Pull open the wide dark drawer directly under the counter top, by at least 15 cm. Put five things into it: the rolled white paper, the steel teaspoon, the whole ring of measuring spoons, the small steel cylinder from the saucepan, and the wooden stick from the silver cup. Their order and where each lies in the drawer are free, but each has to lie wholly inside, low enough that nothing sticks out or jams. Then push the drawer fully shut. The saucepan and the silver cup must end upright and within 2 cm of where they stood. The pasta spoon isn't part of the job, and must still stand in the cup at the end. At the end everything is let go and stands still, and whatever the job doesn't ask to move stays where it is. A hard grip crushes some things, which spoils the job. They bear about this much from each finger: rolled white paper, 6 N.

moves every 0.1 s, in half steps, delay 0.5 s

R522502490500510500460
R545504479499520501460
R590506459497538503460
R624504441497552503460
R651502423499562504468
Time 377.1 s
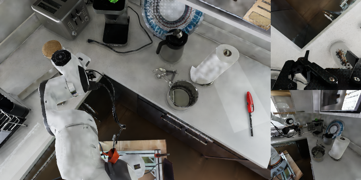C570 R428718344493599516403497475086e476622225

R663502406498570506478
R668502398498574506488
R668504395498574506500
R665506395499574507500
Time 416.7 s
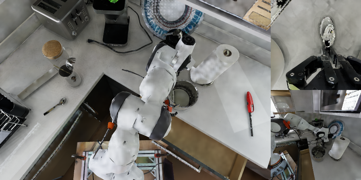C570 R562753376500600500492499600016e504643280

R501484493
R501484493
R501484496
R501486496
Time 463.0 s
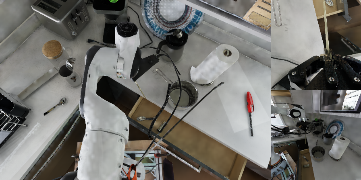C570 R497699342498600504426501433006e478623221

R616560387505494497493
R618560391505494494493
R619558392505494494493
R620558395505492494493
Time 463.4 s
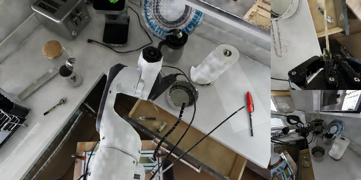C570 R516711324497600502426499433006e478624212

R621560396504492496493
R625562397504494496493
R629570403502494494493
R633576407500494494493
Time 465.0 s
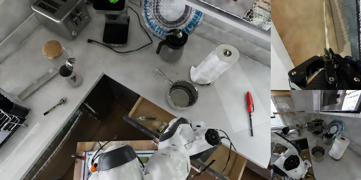C570 R580768266498600501426499433006e497625236

R541576505500494497493
R542576507
R539566510503496497493
R535558515505496497493
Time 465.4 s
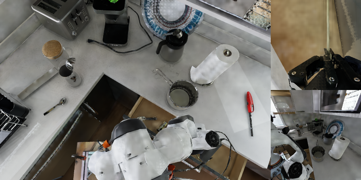C570 R583777264499600500426499433006e504629251

R531546519505496497493
R527538521505496497493
R525522523507496498493
R527512524508496497494
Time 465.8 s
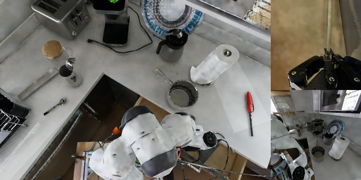C570 R585789262499600497426497432006e511635262

R526502525508496497514
R524498524508498497512
R523496526508498497511
R523496526508498497500
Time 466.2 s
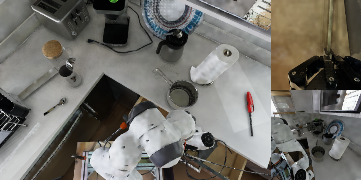C570 R586796262498600496427496432006e516640266

R520496520505498497500
R513498512
R506500505
hold
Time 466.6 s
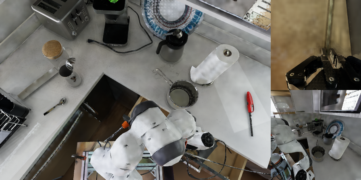C570 R587796262498600497427497432019e518641267

hold
hold
hold
hold
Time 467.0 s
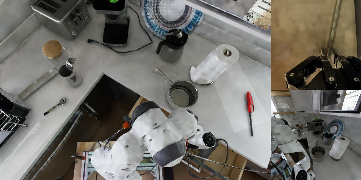C570 R590796265500600500427500431018e518641267

hold
hold
hold
hold
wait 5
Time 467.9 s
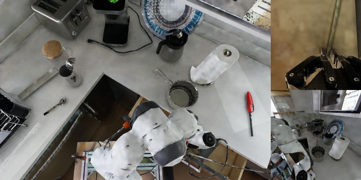C570 R589796264500600499427499431018e518641267

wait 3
R499480501
R499462501
R499446499
R494432498
R484426497
R477422496503502505500
R473416495503502505500
R471412493505502507500
R470410495505502507500
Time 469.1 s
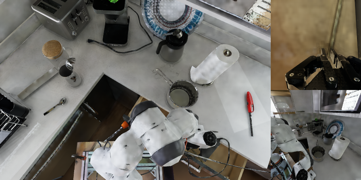C570 R592791265502600498428500431018e515639265

R468410493505502507500
R464408498503492505500
R462406501503484505500
R445414510505476507514
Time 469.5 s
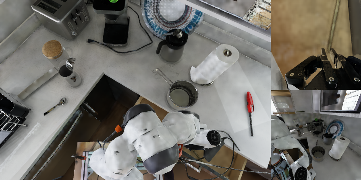C570 R593782264503600498428501431018e510634260

R432422520505474507514
R400432535505466507511
R374438549503460505500
R347438568504454504500
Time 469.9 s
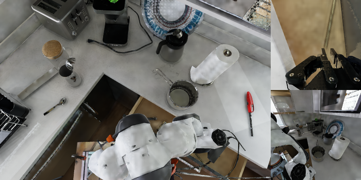C570 R592768264503600497432500426019e502627246

R329434576504450504500
R323430576503446503500
R323428570503446500500
R326430567503446500500
